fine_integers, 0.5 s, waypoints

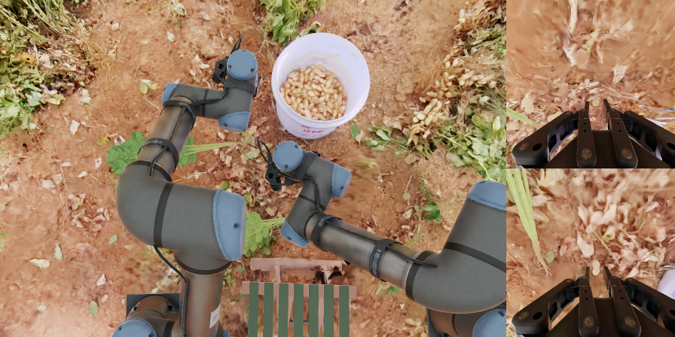R 397 -42 59, -12 -32 -94, 98 13 -17, 26. L 665 152 77, 3 -3 -100, 80 -60 4, 26. Camera 270 158 1304, 14 -2 -99, -3 -100 1
39698,-4189,5861,19365,22680,-4967,2613,66543,15241,7696,27775,13795,245,2613

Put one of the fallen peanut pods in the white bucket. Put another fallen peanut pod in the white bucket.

39399,-4773,4028,19345,22639,-4988,2589,66572,15123,5874,27796,13802,219,2635
